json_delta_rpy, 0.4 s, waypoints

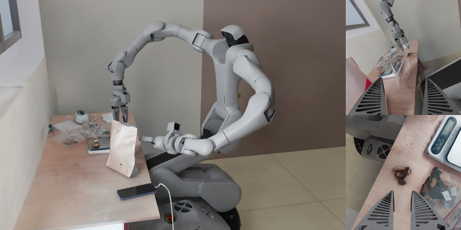R 235 -339 54, -2 6 -100, 96 29 0, 45. L 196 106 118, 22 -92 -32, -89 -5 -46, 103. Base. Camera 664 1619 834, -34 -88 -34, -93 36 0

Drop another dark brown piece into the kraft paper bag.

{"right": {"position": {"x": -12.2, "y": 17.1, "z": -25.6}, "rotation": {"roll": -0.4, "pitch": 0.5, "yaw": 0.4}, "grip": 0.33}, "left": {"position": {"x": -0.1, "y": 0.0, "z": 0.1}, "grip": 0.87}, "base": {"forward": -0.1, "left": 0.0, "turn_left": 0.0}}
